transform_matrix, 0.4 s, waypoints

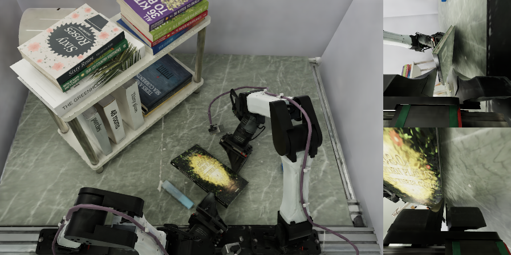R 228 -175 12, -52 40 -75, 58 -48 -66, 0. L 103 -83 71, 77 -59 -23, -17 16 -97, 40. Camera -180 6 957, 52 -4 -86, -1 -100 4
right matrix: 0.630 0.577 -0.520 0.228 0.777 -0.484 0.403 -0.175 -0.019 -0.658 -0.753 0.012; gripper: 0.000
left matrix: -0.610 -0.171 0.774 0.103 -0.792 0.156 -0.590 -0.083 -0.020 -0.973 -0.230 0.071; gripper: 0.040

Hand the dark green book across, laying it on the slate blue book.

right matrix: 0.637 0.545 -0.546 0.220 0.770 -0.481 0.418 -0.169 -0.035 -0.686 -0.726 0.015
left matrix: -0.630 -0.177 0.756 0.111 -0.776 0.160 -0.610 -0.089 -0.013 -0.971 -0.238 0.079
